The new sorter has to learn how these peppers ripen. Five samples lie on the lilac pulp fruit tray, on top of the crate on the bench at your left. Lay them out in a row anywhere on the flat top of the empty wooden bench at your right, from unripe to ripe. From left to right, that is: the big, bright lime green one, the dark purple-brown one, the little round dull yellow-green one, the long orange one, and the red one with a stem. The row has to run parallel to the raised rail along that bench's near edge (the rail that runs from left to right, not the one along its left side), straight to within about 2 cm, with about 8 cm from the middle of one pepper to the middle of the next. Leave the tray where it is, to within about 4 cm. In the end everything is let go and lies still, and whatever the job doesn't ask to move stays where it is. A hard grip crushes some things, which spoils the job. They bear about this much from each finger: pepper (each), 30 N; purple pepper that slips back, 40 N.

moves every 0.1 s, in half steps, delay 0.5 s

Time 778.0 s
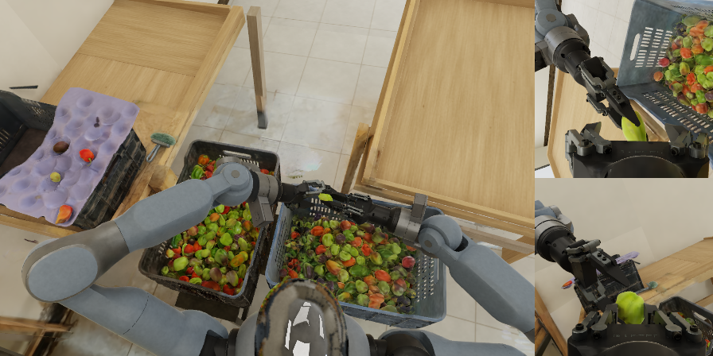C561 R524710358411512545545542579032e641692252 L524708351574565517435576494085e400630287

R651624652478552464500e486496581
R659620639480552464500e481502585
R657616616478550464500e477510584
R647606595479546466500e476516580
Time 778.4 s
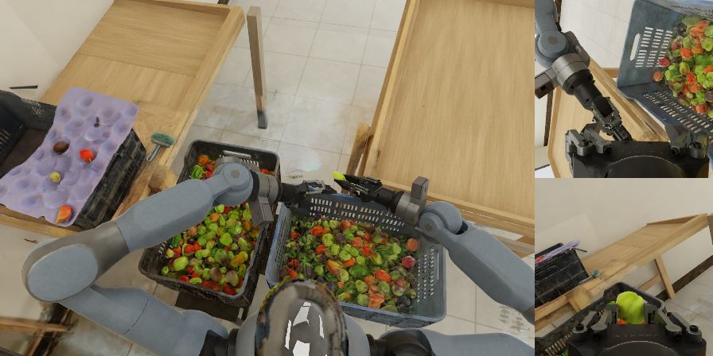C561 R541728384430532563571539559032e641689262 L524708351574565517435576494085e400630287

R633592574481540470500e475522572
R618582550483536474500e476524562
R595564534486530478500e477524550
R564548519488522483500e482520536
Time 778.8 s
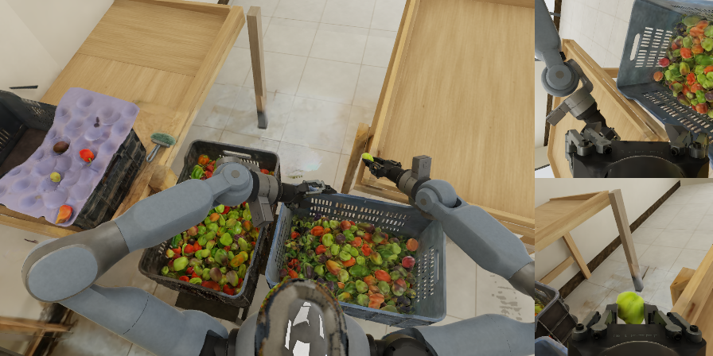C561 R572753413469558575595523522032e638689278 L524708351574565517435576494085e400630287

R537528510493512491500e488514523
R512512503e495506508
R506504501
hold
